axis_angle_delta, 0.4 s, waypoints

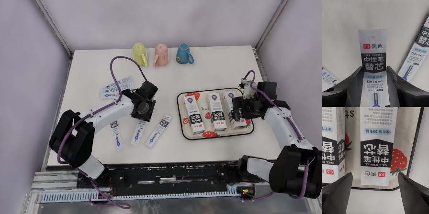R 253 -336 89, 47 7 -88, 14 -99 -1, 73. L 261 119 73, 32 -7 -94, -32 -95 -3, 34. Camera -115 39 907, 46 0 -89, -3 -100 -1

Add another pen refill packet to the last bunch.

right position: 0.0 0.0 0.0; rotation: 0.82 0.08 0.57 0.1; gripper: 7.3
left position: -0.9 -6.9 -0.3; rotation: -0.10 0.03 -0.99 11.7; gripper: 2.9
